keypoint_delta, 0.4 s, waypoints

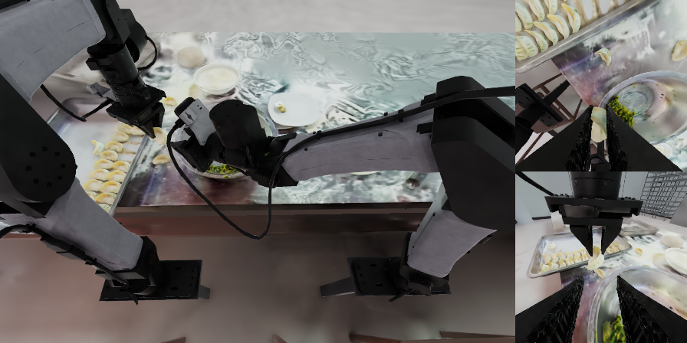R -167 365 323, -85 28 45, 47 -1 88, 47. L -243 373 353, -1 100 -1, 46 1 89, 19. Camera 541, 1 84 54, 100 -1 0

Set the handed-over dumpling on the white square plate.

R476498504502500504498500496 L500500500500499497503500505
